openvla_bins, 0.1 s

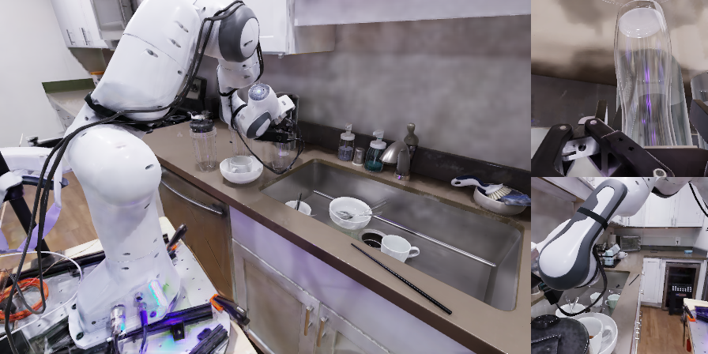R 78 -196 1141, 29 23 93, -93 -16 33, 78. Camera 480, -1 -88 -47

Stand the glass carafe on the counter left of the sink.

128 128 128 128 128 128 227
